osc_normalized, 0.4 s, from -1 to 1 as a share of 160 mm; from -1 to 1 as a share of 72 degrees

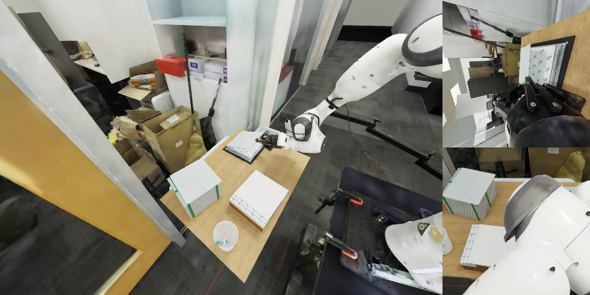R 631 -260 130, 90 -9 -42, -42 2 -91, 4. Camera 389 406 753, 44 -56 -70, -81 -58 -5

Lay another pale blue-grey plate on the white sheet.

[0.005, 0.002, 0.000, -0.004, -0.001, 0.003, 0.11]
